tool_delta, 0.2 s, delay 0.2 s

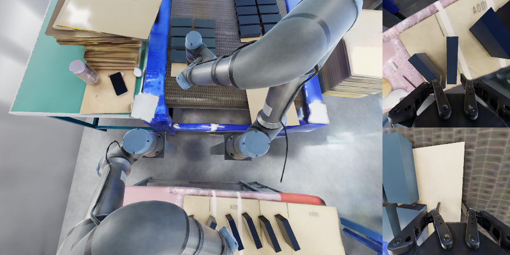R 10 767 567, 1 98 18, -2 18 -98, 60. L 84 801 -487, 0 100 0, 90 0 -44, 54. Camera 911, 0 98 22, 100 0 0

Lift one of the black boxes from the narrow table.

R501505498500500500500 L500500500500500500499
